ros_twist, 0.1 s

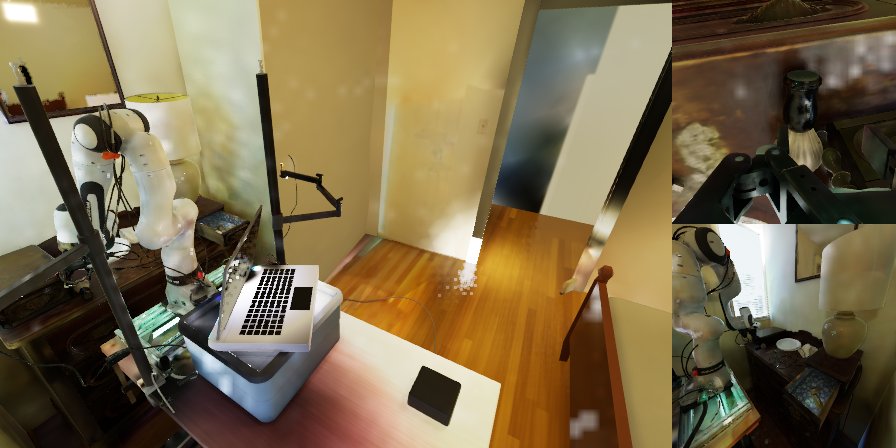R 372 222 75, 25 13 -96, 8 98 16, 55. Camera -1014 479 856, 49 -73 -47, -83 -55 0

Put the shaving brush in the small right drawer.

twist: {linear: {x: -0.007, y: 0.016, z: -0.014}, angular: {x: -0.15, y: -0.06, z: -0.13}}
gripper: {position: 0.054}
